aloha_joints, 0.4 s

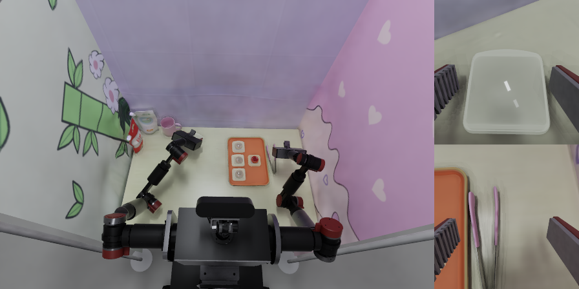R joints 139 -97 -79 -112 -13 124 -15, 470 -327 117, 57 -2 -82, -4 -100 0, 70. L joints -117 -95 129 -97 -2 79 -15, 592 145 29, 62 -32 -72, -46 -89 -1, 70. Camera -119 31 1220, 49 -1 -87, 1 -100 2
[-2.043, -1.664, 2.245, -1.699, -0.041, 1.371, -0.258, 1.00, 2.433, -1.694, -1.374, -1.953, -0.226, 2.164, -0.260, 1.00]

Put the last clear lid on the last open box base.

[-2.041, -1.663, 2.241, -1.701, -0.045, 1.365, -0.258, 0.85, 2.436, -1.701, -1.383, -1.946, -0.229, 2.165, -0.258, 1.00]
